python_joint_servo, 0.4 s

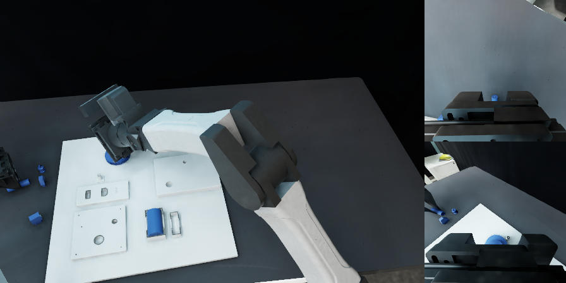R joints 41 137 104 -7 0 0, 460 150 34, 58 51 -64, 66 -75 0, 30. L joints 21 129 100 -61 -7 -88, 408 383 18, -3 11 -99, 94 34 1, 12. Camera -115 0 707, 64 -10 -76, -15 -99 0
right.servo_j([0.714, 2.386, 1.812, -0.121, -0.002, -0.002])
right.gripper.move(0.030)
left.servo_j([0.373, 2.245, 1.741, -1.059, -0.114, -1.539])
left.gripper.move(0.012)

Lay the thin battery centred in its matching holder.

right.servo_j([0.712, 2.401, 1.878, -0.208, -0.005, 0.000])
right.gripper.move(0.045)
left.servo_j([0.364, 2.204, 1.802, -1.164, -0.114, -1.549])
left.gripper.move(0.000)
